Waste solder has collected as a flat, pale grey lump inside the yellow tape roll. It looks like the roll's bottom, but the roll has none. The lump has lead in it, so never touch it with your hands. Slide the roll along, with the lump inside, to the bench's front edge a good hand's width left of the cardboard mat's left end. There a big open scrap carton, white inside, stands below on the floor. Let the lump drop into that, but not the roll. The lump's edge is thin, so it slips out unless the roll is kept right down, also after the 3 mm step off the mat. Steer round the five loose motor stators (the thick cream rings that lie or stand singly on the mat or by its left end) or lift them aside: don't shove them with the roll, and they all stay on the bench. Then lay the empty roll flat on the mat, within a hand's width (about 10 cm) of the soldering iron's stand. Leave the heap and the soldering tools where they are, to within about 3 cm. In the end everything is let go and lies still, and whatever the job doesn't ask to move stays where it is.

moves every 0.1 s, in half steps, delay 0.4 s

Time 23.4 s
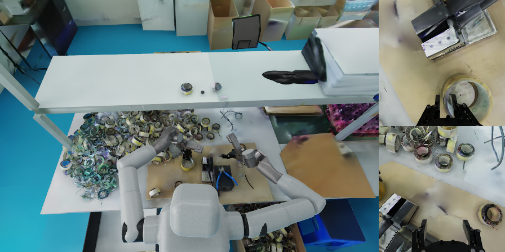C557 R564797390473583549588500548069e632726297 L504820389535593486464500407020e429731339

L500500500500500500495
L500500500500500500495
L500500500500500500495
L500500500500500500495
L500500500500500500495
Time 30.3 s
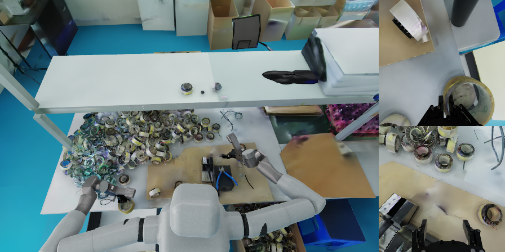C557 R564797390473583549588500548069e632726297 L410821321537593493482500402009e377723252

L498500480
L500500494
hold
hold
hold
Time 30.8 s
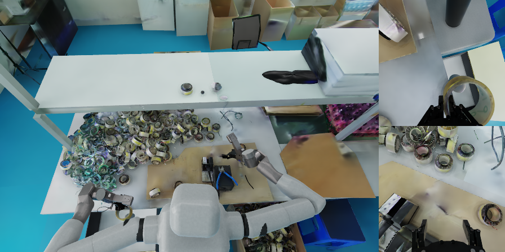C557 R564797390473583549588500548069e632726297 L409821312537593493482500402009e380721244

hold
hold
hold
hold
hold
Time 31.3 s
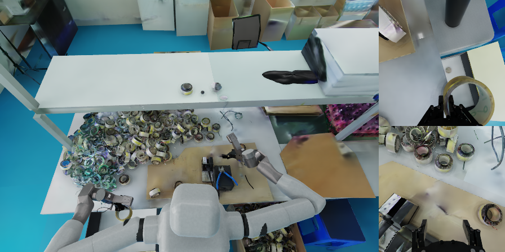C557 R564797390473583549588500548069e632726297 L409821311537593493482500402009e380720243

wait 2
L503480503
L507462505
L537442529501496501500
L564432547501494501500
L586426560503496500500e487492539
L592426563503494500500e482492554
L600448563
L605468567
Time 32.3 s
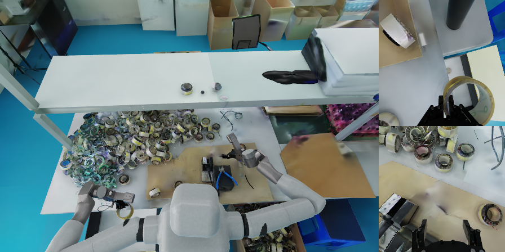C557 R564797390473583549588500548070e632726297 L414813314537593493485499401009e380721244

L614482573
L614492573
L612498571
L611498572
L614502573
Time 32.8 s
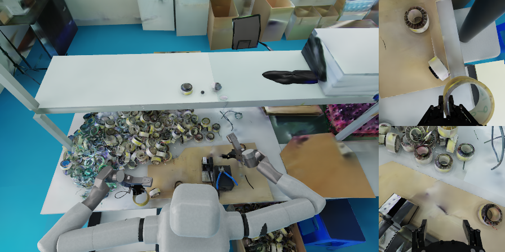C557 R564797390473583549588500548070e632726297 L438800331537593496490500400009e376722262

L612506574
L612514571
L612518571
L612520571
L612520571
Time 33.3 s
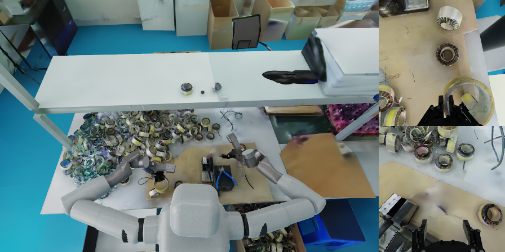C557 R564797390473583549588500548070e632726297 L466801349537593496489500401009e382726298

L611520570
L611518570
L588530556
L567540542
L532554520
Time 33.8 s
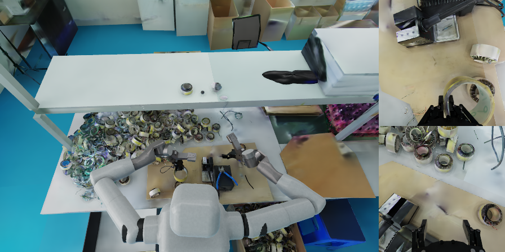C557 R564797390473583549588500548070e632726297 L495805368537593496488500401009e402732325

L511562506
L499550499
L500534497e506526495
L501514499500498500517e502516496
L502504496499498499517
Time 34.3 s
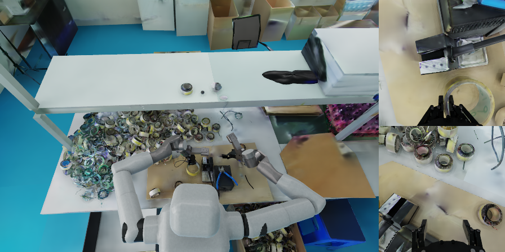C557 R563797390473583549588500548070e632726297 L511815379537593496488501401009e420737335

L501498499499500499511
hold
hold
hold
hold
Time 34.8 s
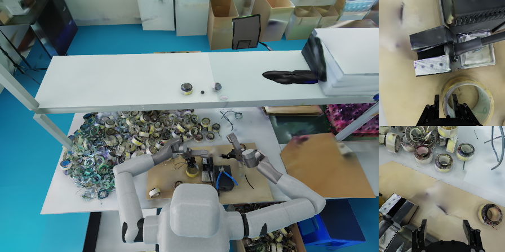C557 R563797390473583549588500548070e632726297 L511821379537593497489501401024e421741334

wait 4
L500482500
L500466500
L494440500
L487424498
L464424490
L442430480
L446452482501500501540
